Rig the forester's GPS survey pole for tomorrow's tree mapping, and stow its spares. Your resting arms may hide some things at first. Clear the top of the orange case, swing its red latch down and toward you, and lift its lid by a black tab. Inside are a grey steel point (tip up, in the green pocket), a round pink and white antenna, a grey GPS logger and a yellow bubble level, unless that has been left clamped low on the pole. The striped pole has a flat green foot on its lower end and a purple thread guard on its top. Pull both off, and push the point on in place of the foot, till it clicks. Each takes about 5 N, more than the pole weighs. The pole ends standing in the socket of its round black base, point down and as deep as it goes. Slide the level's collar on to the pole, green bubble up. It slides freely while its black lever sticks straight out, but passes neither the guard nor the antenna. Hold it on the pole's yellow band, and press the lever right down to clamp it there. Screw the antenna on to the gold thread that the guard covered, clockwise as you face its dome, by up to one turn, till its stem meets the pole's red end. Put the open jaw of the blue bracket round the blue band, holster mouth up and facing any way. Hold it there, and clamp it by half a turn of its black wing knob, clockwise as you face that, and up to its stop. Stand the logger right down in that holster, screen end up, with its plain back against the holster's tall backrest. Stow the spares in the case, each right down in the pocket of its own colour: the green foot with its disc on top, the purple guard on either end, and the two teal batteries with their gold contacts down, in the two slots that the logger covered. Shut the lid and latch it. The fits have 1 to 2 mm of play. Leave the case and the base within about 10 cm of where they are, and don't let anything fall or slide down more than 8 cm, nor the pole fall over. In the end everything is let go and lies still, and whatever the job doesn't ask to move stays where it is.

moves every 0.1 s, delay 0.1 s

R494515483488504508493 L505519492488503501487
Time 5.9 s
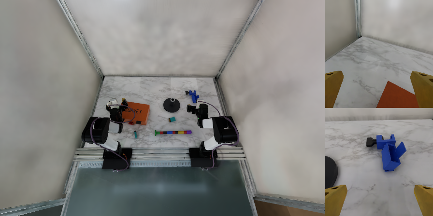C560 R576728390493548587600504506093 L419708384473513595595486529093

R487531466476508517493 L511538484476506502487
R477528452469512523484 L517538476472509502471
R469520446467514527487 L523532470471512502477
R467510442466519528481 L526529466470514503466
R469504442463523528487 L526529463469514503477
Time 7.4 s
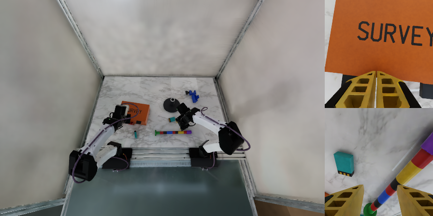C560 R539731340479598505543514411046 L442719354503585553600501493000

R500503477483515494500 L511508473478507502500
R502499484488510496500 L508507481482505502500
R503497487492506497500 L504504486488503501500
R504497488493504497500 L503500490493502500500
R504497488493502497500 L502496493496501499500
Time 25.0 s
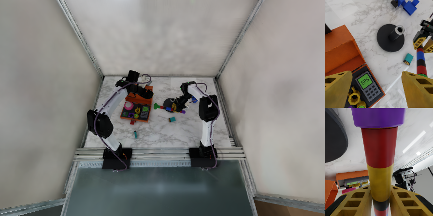C560 R528720368442572462528474408022 L484688385559575531568475432069

L520495440513536479500
L517498459511527484500
L513499472508520487500
L509495484506513491500
L506494488504509494500
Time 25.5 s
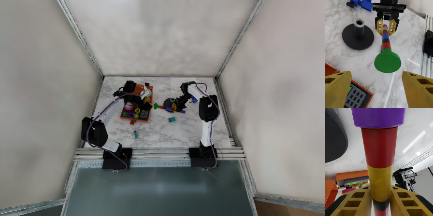C560 R528720368442572462528474408022 L489691367579560513536472411069

L503493491503506495500
L502495491502504496500
L501496491501503497500
L501497491500503498500
L500496492500503498500
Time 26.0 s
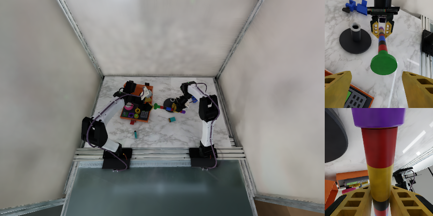C560 R528720368442572462528474408022 L491690366581557511531474409069

L500496494
L500498495
L499501496
L499503497
L499503498
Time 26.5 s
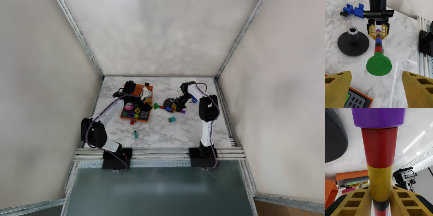C560 R528720368442572462528474408022 L491689365583555510528475407069

L499502499
L499502499
L499502499
hold
hold
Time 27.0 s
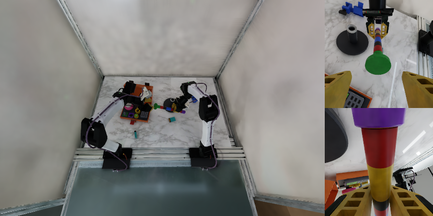C560 R528720368442572462528474408022 L491689365583556509528474408069

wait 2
L503502504502498499500
L506503506504496498500
L508506505504495497500
L510505506505495497500
L513502508506496498500
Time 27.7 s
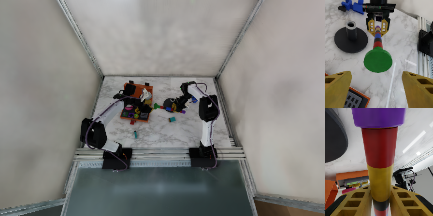C560 R528720368442572462528474408022 L491693363583555510530471409069

L514500510506497498500
L513499511506497499500
L510500511505497499500
L510502509504497500500
L510505508503498500500
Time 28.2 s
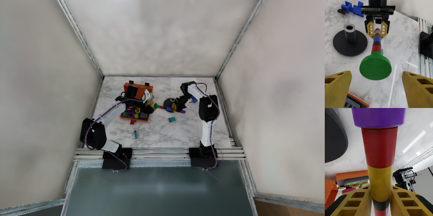C560 R528720368442572462528474408022 L494694364584553511530473409069

L511507507
L510507507
L508507508
L506505509
L505504510502498501500
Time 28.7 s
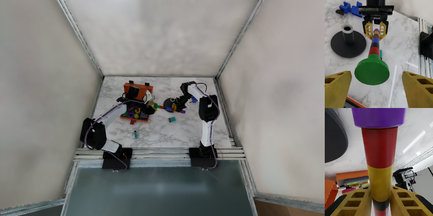C560 R528720368442572462528474408022 L496694363584553511529473408069

L504504509
L504504509
L504503508
L503502507
L502500505
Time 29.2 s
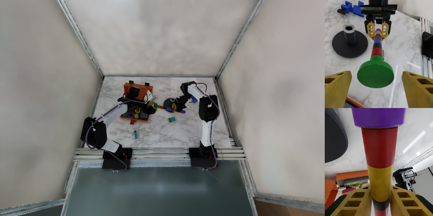C560 R528720368442572462528474408022 L497696364583554513531474408069

L501499503
L501498501
L501498500
L501498500
hold
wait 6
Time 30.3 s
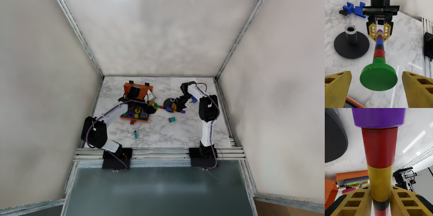C560 R528720368442572462528474408022 L497696365583554514531475408069

hold
hold
L499500499499500500495
L499500499499500500495
L499500499499500500494
L499501499499500500494
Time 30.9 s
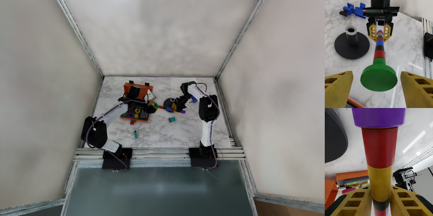C560 R528720368442572462528474408022 L497695365583553514531475408064

L499501499499500500494
L499501499499500500494
L500501499499500500494
L499501499499500500494
L499501499499500500494
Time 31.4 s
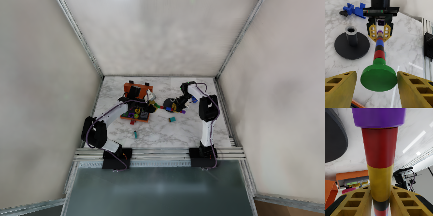C560 R528720368442572462528474408022 L497695365583553514531475408053

L500501499499500500494
L500501499499500500494
L500501499500500500494
L499501500500500501494
L499501500500500501495
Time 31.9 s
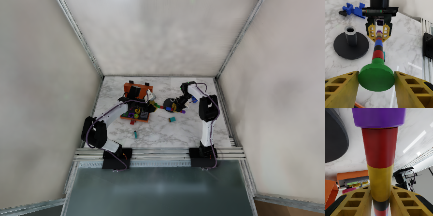C560 R528720368442572462528475408022 L498695365584553513531475408046

L499501500500500500495
L499501500500500500507
hold
hold
hold
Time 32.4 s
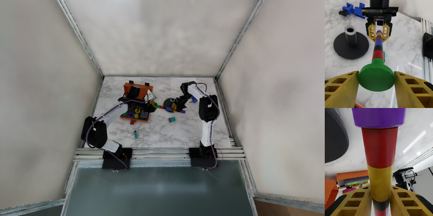C560 R528720368442572462528475408022 L498695365584553513531475408046

L495496495498501504500
L490491491496501507500
L485482489498503506500
R502501501 L483476486500506504500
R505503502 L470474489502504500500
R508504504501501496490 L457471491503501496500
